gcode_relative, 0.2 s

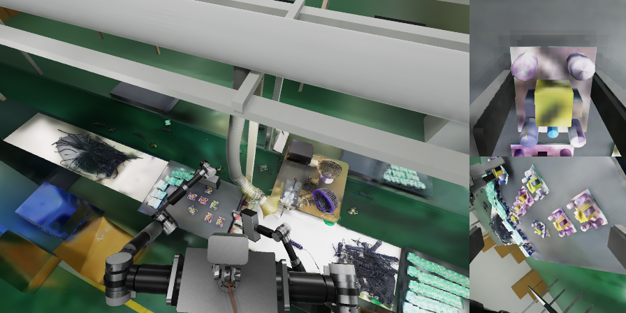R 358 -2 172, 46 69 -56, -65 -17 -74, 73. L 581 180 82, 0 -1 -100, -32 -95 1, 41. Camera -94 -28 1434, 57 3 -82, 5 -100 0

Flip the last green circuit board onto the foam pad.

T1 G91 G1 X0.2 Y-0.6 Z-0.1 A0.2 B0.1 C0.0 S72.0
T2 G91 G1 X0.5 Y0.3 Z-3.8 A0.0 B0.0 C0.0 S30.4
